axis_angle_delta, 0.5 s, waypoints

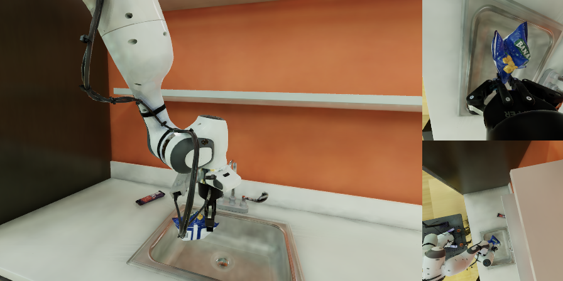R 526 -192 194, 15 1 -99, 95 26 15, 25. Camera 23 -325 549, 95 27 -16, 28 -96 5

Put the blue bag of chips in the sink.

position: 1.3 -2.0 -7.6; rotation: -0.76 -0.62 -0.21 1.4; gripper: 2.5
